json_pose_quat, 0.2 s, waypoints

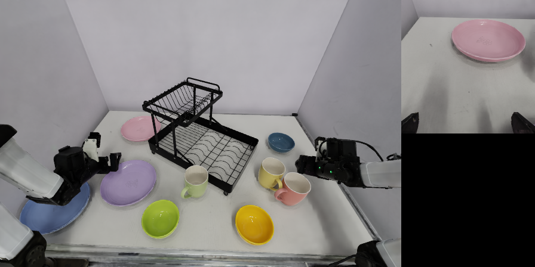R 350 -420 53, 70 -9 -71, 19 98 6, 85. L 372 378 66, 92 -3 -39, -3 -100 1, 95. Camera -90 4 591, 76 0 -66, 2 -100 1
{"right": {"position": [0.350, -0.420, 0.053], "rotation": [0.381, 0.098, 0.919, -0.008], "gripper": 0.085}, "left": {"position": [0.372, 0.378, 0.066], "rotation": [0.014, 0.835, -0.010, 0.550], "gripper": 0.095}}

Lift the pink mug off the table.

{"right": {"position": [0.337, -0.417, 0.095], "rotation": [0.290, 0.100, 0.952, 0.002], "gripper": 0.073}}
